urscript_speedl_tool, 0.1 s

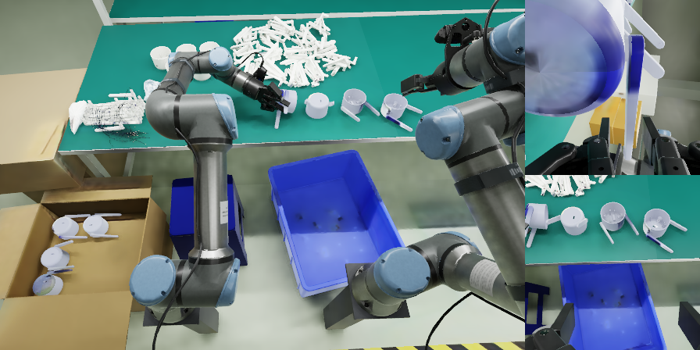R 390 567 581, -1 85 52, 100 0 2, 88. L 81 906 855, 87 24 -44, 25 -97 -5, 30. Camera 1005, -1 86 52, 100 1 0

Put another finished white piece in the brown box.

speedl(in_tool([0.000, 0.000, 0.000, 0.00, 0.00, 0.00]), a=5) # right
rq_move(0) # right
speedl(in_tool([0.003, 0.010, 0.000, 0.00, 0.00, 0.00]), a=5) # left
rq_move(255) # left
